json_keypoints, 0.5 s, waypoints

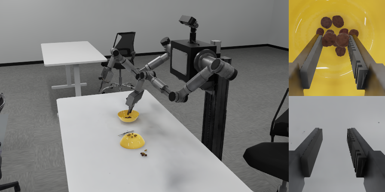R 547 -388 153, 42 0 -91, -1 -100 0, 24. L 401 -122 60, 23 -28 -93, -71 -70 4, 24. Camera 940 1680 869, -32 -88 -34, -94 34 0
{"right": {"points": [496.4, -387.2, 261.8, 546.9, -365.3, 152.8, 546.7, -409.8, 152.9]}, "left": {"points": [373.0, -88.6, 172.1, 384.9, -137.8, 61.1, 416.3, -106.7, 59.5]}}

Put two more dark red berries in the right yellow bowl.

{"right": {"points": [496.5, -387.1, 261.7, 547.0, -365.0, 152.8, 546.7, -410.1, 152.8]}, "left": {"points": [387.7, -85.2, 156.9, 402.0, -132.1, 45.7, 429.1, -105.0, 44.4]}}
